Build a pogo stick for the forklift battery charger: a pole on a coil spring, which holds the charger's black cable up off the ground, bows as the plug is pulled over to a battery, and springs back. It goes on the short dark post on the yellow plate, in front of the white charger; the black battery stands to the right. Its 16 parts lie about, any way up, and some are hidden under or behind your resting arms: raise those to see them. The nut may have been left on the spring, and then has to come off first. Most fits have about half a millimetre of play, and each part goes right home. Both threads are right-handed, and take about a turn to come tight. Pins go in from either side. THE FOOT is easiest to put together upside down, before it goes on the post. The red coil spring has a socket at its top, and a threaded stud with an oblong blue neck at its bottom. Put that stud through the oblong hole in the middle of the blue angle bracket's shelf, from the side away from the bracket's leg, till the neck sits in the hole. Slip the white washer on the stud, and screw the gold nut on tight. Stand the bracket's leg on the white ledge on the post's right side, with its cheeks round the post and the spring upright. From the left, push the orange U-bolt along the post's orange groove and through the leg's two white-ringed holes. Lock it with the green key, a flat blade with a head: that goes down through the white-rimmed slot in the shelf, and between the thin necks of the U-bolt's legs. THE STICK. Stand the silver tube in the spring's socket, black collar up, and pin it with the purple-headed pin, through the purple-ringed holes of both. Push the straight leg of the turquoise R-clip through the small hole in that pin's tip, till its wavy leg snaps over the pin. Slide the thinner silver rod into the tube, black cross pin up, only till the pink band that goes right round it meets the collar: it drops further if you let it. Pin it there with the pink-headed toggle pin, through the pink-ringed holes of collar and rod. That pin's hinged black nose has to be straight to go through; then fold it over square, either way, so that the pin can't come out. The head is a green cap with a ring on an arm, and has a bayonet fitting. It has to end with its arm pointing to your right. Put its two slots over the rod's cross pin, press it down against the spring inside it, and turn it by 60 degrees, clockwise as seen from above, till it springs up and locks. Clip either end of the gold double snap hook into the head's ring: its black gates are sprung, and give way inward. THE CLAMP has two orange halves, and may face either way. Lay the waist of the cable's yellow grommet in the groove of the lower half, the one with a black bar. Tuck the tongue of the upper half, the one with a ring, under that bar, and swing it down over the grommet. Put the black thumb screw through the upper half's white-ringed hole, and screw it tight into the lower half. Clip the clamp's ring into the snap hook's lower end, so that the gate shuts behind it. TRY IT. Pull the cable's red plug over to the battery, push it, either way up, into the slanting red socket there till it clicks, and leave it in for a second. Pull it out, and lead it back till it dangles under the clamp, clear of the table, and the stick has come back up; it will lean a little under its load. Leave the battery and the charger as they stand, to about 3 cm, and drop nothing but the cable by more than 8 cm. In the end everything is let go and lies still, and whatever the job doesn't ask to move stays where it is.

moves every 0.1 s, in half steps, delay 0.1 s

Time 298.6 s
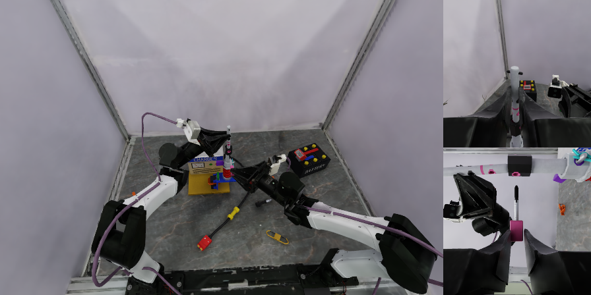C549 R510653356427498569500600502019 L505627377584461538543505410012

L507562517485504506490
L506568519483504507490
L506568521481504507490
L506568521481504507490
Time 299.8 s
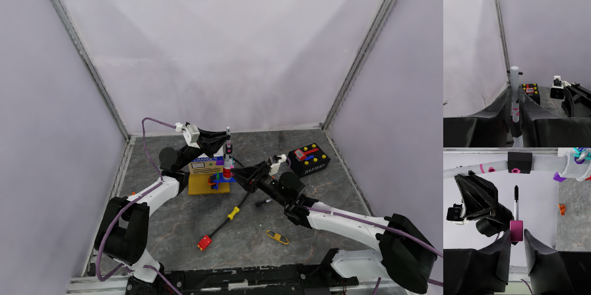C549 R510653356427498569500600502019 L505627377583457536544510411012

L509562518474504510490
L509562518474504510490
L509562516476504509490
L509562516476504509490
L509560516476504509490
L509560516474504510490
L509562516474504510490
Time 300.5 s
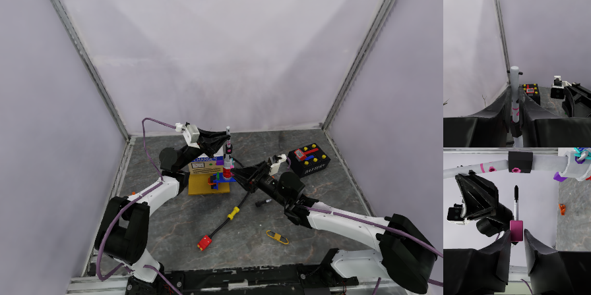C549 R510653356427498569500600502019 L505627377582456536544510411012

L509562516474504510490
L500500500500500500490
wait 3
L502496499
L502490499
L502482501494502502490
L503474503490502503490
L506466505485504506490
L507460504483504507490
L504462499489504505490
L502462493
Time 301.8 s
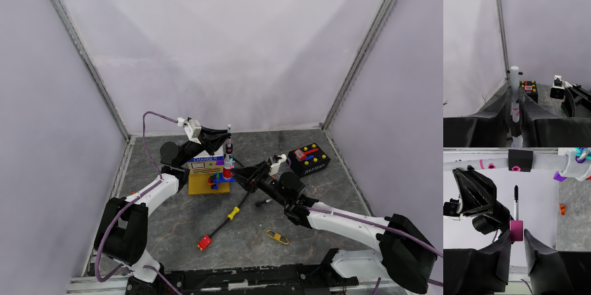C549 R510653356427498569499600502019 L506627379584462538543504410012

L499470490
L499472490502502499490
L498478492
L500482492500500500490
